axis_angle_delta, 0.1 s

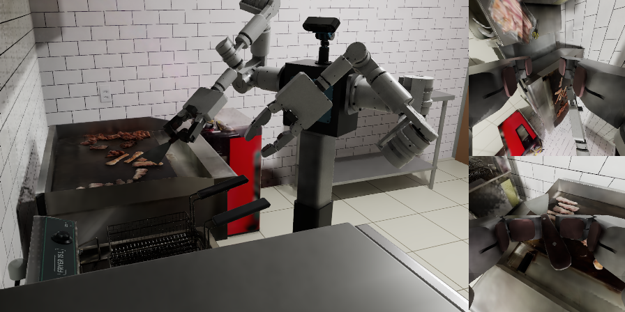R 634 -262 531, 81 -6 -59, -7 -100 0, 0. L 552 103 588, 52 -49 -70, 51 -48 71, 72. Base. Camera 1639 1032 1069, -68 -65 -34, -69 73 0

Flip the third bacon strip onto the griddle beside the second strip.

right position: 0.0 0.0 0.0
left position: 0.0 0.0 0.0; gripper: 6.9
base: -0.4 0.9 0.5
